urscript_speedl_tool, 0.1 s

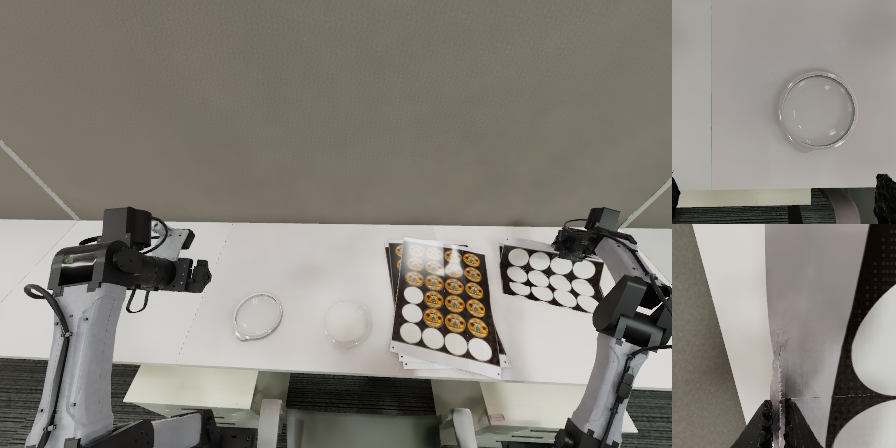R 742 765 606, 15 79 60, -21 61 -76, 8. L -350 532 346, 3 88 48, 100 0 -7, 94. Camera 856, -2 73 69, 100 2 0

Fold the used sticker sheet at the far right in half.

speedl(in_tool([-0.002, 0.004, -0.028, -0.07, 0.01, -0.01]), a=5) # right
rq_move(190) # right
speedl(in_tool([0.000, 0.000, 0.000, 0.00, 0.00, 0.00]), a=5) # left
rq_move(0) # left
